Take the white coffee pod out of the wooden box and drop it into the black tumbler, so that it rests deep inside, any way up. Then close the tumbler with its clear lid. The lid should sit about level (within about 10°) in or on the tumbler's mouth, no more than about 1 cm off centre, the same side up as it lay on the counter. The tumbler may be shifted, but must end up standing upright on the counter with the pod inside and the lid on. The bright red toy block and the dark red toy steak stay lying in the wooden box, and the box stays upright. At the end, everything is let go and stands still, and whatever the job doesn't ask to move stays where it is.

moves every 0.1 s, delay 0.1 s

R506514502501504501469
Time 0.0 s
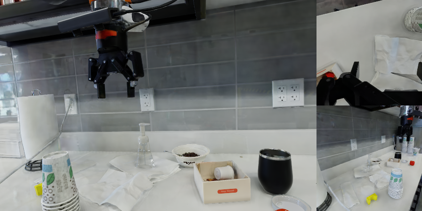C506 R471505364497600496411499546084e420418261

R511528504503509501469
R511526504503509501472
R519529505503511502482
R525528509504513503492
R532530512505515504500
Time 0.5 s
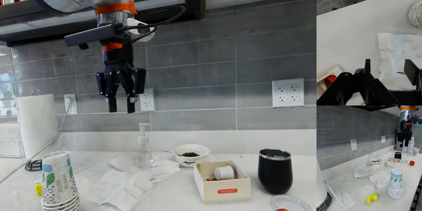C506 R475513365497600498415498553052e422417264

R527525511504512504500
R530525512504513504500
R533523514504514503500
R538523516505515503500
R532518514504513503500
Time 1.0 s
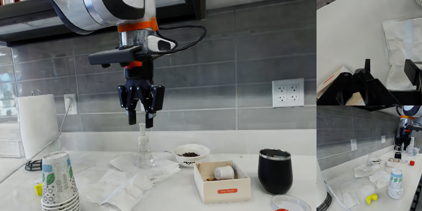C506 R486523368494600504424493565052e427414273

R535518516504513503500
R538517518504514503500
R543519519505515503500
R537515516504513503500
R539516517503513503500
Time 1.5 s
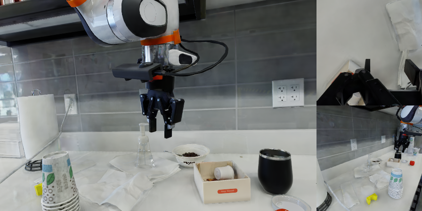C506 R498530372493599510435487575052e434413283

R541517518504513503500
R546518520504515503500
R540515517503512502500
R541516517503512502500
R543517518504513502500
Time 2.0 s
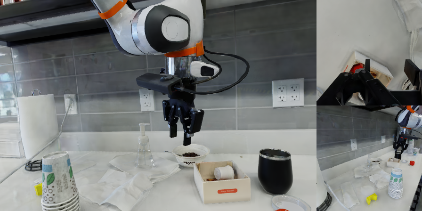C506 R510536377492598515448483584052e442414293

R547518520505514503500
R540515516504512502500
R542517516503511502500
R544517518504510502500
R546518519504510502500
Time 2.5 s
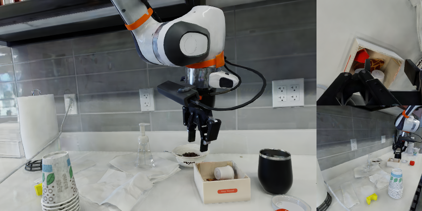C506 R523543381492598520463478590052e450417304

R542516517504508501500
R538517515502505500500
R533516515502503500500
R528514514
R525512513
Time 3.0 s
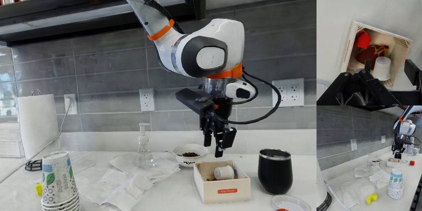C506 R534549385492597523471476593052e458421312

R522510511
R519507510
R517506509
R515505509
R514505508
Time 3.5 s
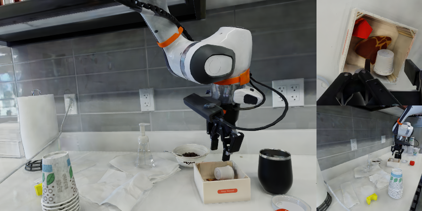C506 R540552388493597523472476593052e462425317

R514505508
R512503507
R509502507
R507500506
R505499506
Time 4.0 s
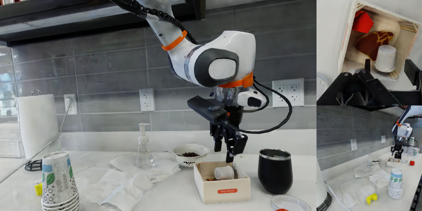C506 R542554389493597523472476593052e464427319

R505498505
R504498505
R503499504
R502500502
hold
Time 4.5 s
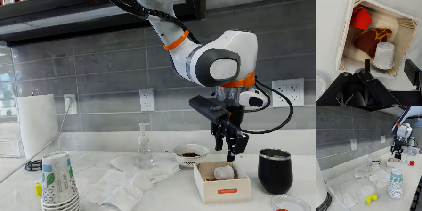C506 R544554390493597525472474592052e464427319

hold
hold
R498499500
R498499500
hold
hold
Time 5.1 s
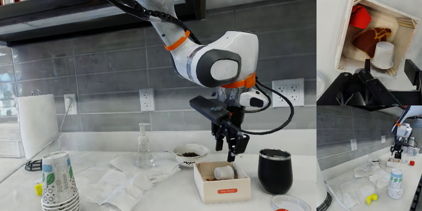C506 R544554390493597525471474592052e465428320

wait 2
R499509502
R499518505
R499527508500501500500
R501533510
R505527509
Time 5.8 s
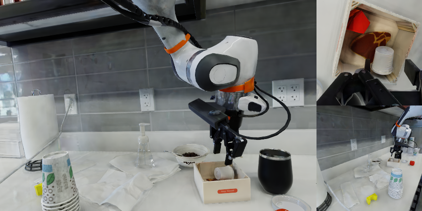C506 R542558391490596525472473592052e466429321

R507525508500502497500
R507522507500502497500
R507515506500501497500
R507514505500501497500
R507513505501501497500
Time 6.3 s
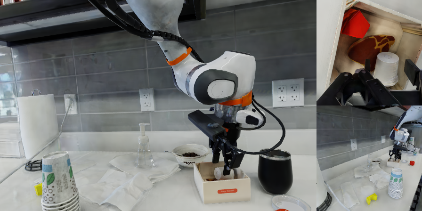C506 R541566393490597524473474593052e469433325

R506513505501501496500
R506513504501501496500
R505513504500500496500
R505511504500500497500
R506510504500500497500
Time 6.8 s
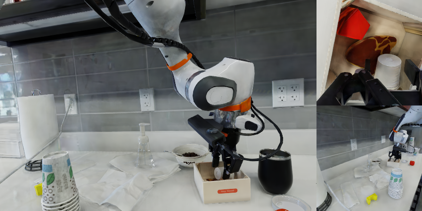C506 R541570394490596524474474593052e470435327

R506510504501501497500
R507508503501501497500
R506506502501501496500
R506505501500500496500
R506503501500500496500
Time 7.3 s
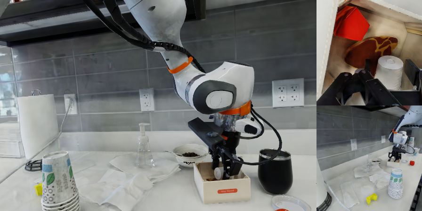C506 R541572395490596525474474593052e471436328

R505503501500500497460
R506503501500500497460
R504503501500500497460
R503502500500500498461
R501502499500500499467
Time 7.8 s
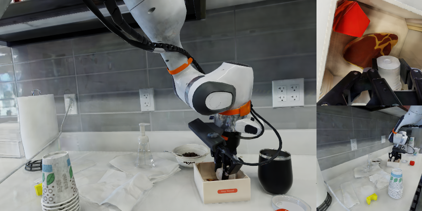C506 R543572395492597525473474593033e471436328

R500502499500500500467
R499502499500500500467
R499501499
R499501499
R499501499
R499501499
R499501499
R499501499
R499501499
R499501499
R499501499
R499501499
R499501499
R499501499
R499501499
R499501499
R499501499
R499501499
R499501499
R496494493
R493487487
R493473483
R494458480
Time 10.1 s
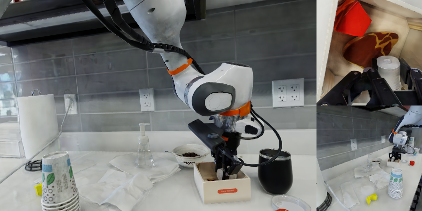C506 R543572395493597525473474593033e471436327

R499442480498493498490
R502429481495486497490
R507424481493480496490
R512425481492478496490
R522433482491476495490
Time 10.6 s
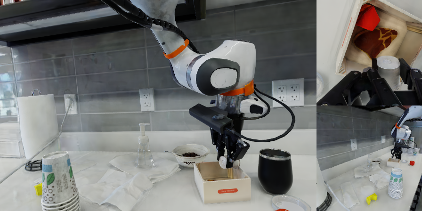C506 R544557389493598521461478590033e467429321

R531440483491475495490
R539450484490476495490
R544458485490477495490
R538468487491483496490
R542476488491483496490
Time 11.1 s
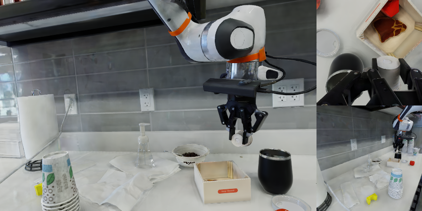C506 R554540384495599511435488575033e465426317

R543482489491483496490
R543484490491484496490
R539491492492489497490
R533495493493493497490
R528498494494495498490
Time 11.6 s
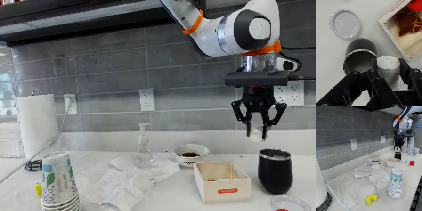C506 R565538381498600505422495563033e470430319

R524497494495497498490
R521494494495498498490
R519492494496498498490
R518491495496498498490
R518490495496498498490
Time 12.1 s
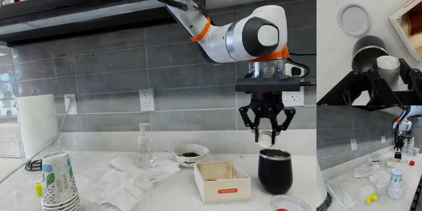C506 R570543380499600503420497560033e474434322

R518491495496499498490
R515490496496499499490
R513488496496499499490
R511486497496499499490
R509485497497500499490
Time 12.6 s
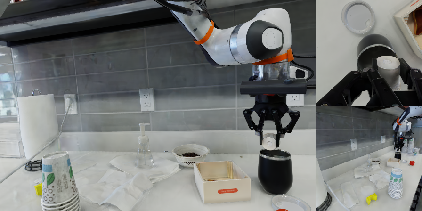C506 R573544380499600503419497559033e476436323

R508484496497500499490
R507484496497500499490
R506486496497500499490
R504491497
R501496498
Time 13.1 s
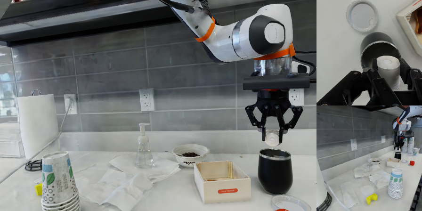C506 R575541380500600501418499558033e476436323

hold
hold
R498501500
hold
hold
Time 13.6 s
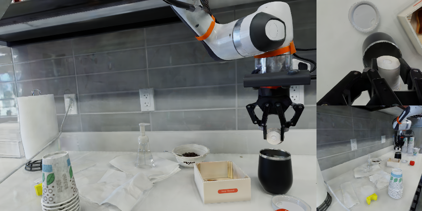C506 R575540379500600500419500558033e476436323

hold
hold
hold
R500507499
R500513500
R501517501
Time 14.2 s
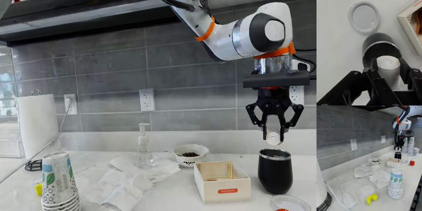C506 R575541379500600500419500559033e476436323

R502520502
R504521503
R505521504
R505515505
R505509505503500498490
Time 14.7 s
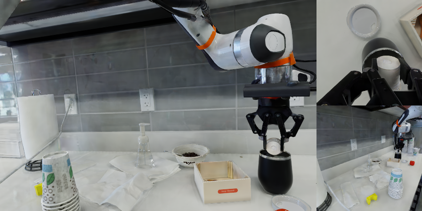C506 R575548378498600498419500559033e478438325

R504504506503500498529
R504500506503500498529
R503500506503500498529
R503500506503500499521
R500488502503498499483
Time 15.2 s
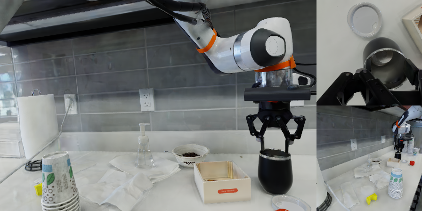C506 R576549378499600498419501559054e478439325

R498477499503497499474
R490462485505492499471
R482451471506486499479
R474460458506484499489
R469474450506484499500
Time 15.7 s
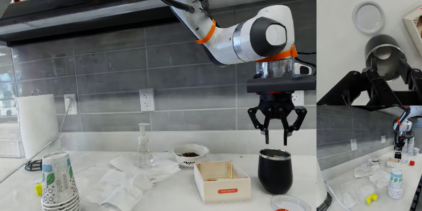C506 R576541376502600501415501553034e475435322

R468488454505485499500
R470511465505486499500
R474528477505486499500
R479538486505486499500
R484544494505486499500
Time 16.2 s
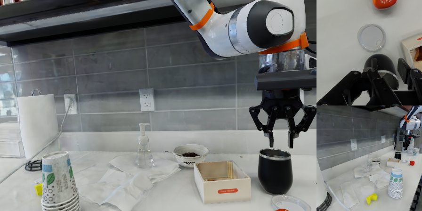C506 R569541362503600506408500538033e469426312

R489545499506487499500
R494543502506488499500
R498533503504491499500
R501528503503493500500
R502523505503495500500
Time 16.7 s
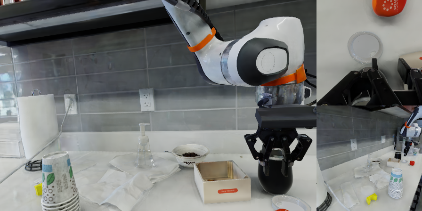C506 R565557360503599510403500526033e472428313

R502520506503496500500
R503518505503497500500
R503516505503497500500
R503513504503497500500
R503512504502497500500
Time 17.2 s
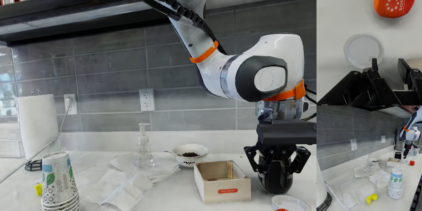C506 R565564361503599511403500523033e475431315

R503511505502498500500
R503510505502498500500
R504510506503498500500
R504507505503498500500
R505504504503498500500
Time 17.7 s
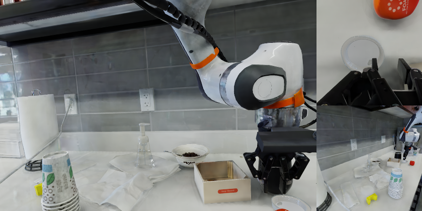C506 R564568361503599511402500522033e477433316

R505502504
R505500504
R504500505
R504500505
R504500504
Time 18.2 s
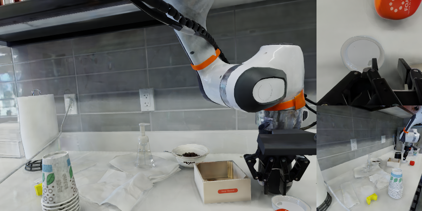C506 R565568362503599512402500521033e477433316

R504500502
R502501501
hold
hold
hold
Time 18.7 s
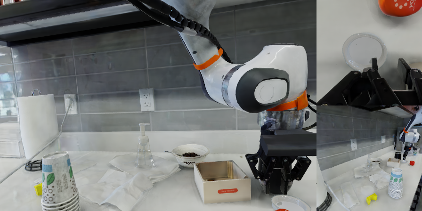C506 R566569362503599514402500520033e478434316

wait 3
R500506500
R500511500
R500514500
R500515500
R501514500
R502512500
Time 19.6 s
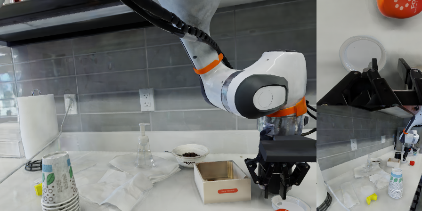C506 R565572362502599514402499521033e480435317

R502508501
R502508501
R502508501
R502509501
R502507500
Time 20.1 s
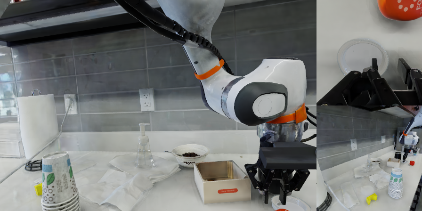C506 R565575362502599514402499521033e481437317

R502504500
R501502500
hold
R501500501500500499467
R501500500500500499467
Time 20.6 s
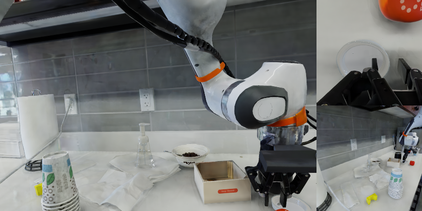C506 R565577362502599514402499521031e482438318

R501500500500500499470
R500500500500500500480
R499501499500500500490
R499501499500500500492
R499501499500500500492
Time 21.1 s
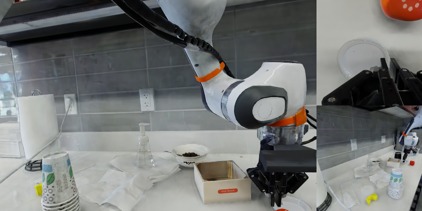C506 R566577362503599514402500521008e481437317

R499501499500500500492
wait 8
R498493495
R497485491
R496469487
R495453484
R495434486
R492420487
R490413488
R488412489497500502493
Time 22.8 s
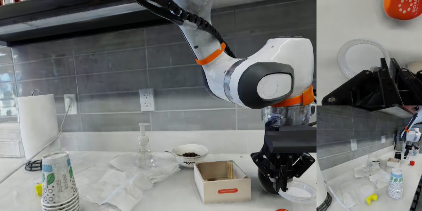C506 R568562360504599516402501520007e476431313

R489422500497501502493
R491432511497501502493
R495455526496501502493
R501474535496501502493
R504488531496502502493
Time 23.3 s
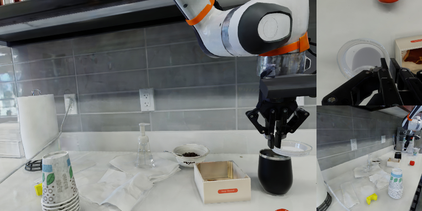C506 R566539365504598518402501519007e467424307

R507499530495502502493
R509504527495502502493
R510504525495502502493
R509502521495502502493
R508502516495502501493
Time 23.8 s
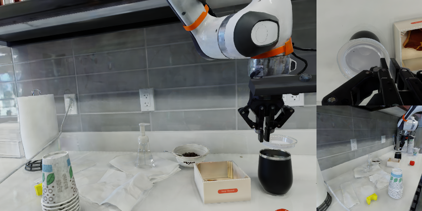C506 R567540377504598518402500519007e469426312

R507501512496501501493
R506501509496501501493
R506500508496502501493
R506499508496502501493
R505499508496502501493
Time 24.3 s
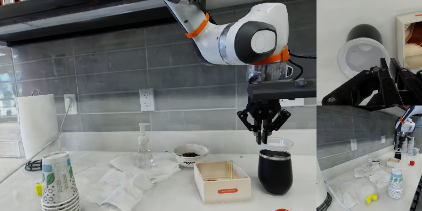C506 R568543381503598517402500519007e472429315

R505499508496502501493
R504499507496502501493
R504497505496501500493
R503495502496501500493
R503493501496501500493
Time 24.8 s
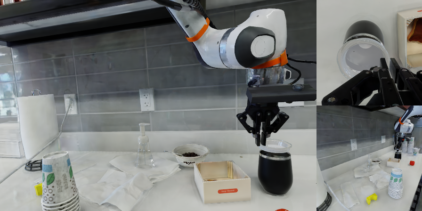C506 R568545384503599517402499519007e473431317

R503492500496502500493
R504493500496502500493
R502494500497501501493
R501496499
R501499498
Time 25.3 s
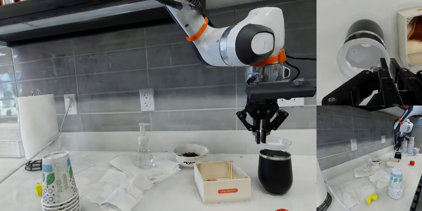C506 R569543384503599515402500520007e474431317

R501500497
R501501498
hold
hold
hold
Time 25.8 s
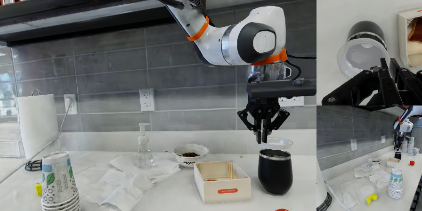C506 R569543384502599513402500520007e474432318

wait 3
R500504500
R500508500
R500508500
R500510501
R501510502
R501509502
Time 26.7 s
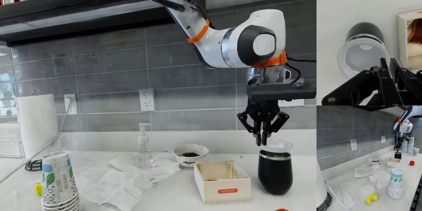C506 R569545384502599513402499520007e474432318

R502510503
R502510504
R503510504
R504508504502500498493
R504505505502500498493
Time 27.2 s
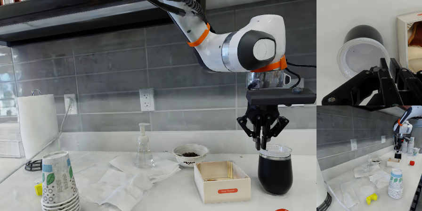C506 R568548383501599512402498520007e475433319

R503505504502500498493
R503505504502500498493
R503505504502500498493
R503505504502500498493
R502505503
R500504503
R499501502
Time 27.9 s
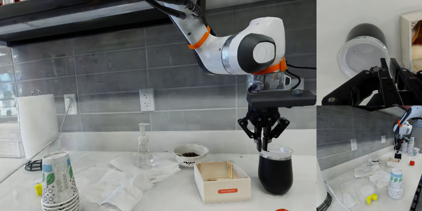C506 R570549384502599512402500520007e476434320

R498498501
R498497501
R498497500
R498497500
R498497499
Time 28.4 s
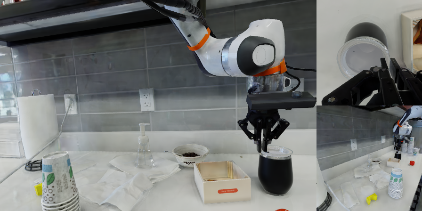C506 R570550385503599513402500521007e476434320

R498497499
R498497498
R498497498
R498498498
R498499499
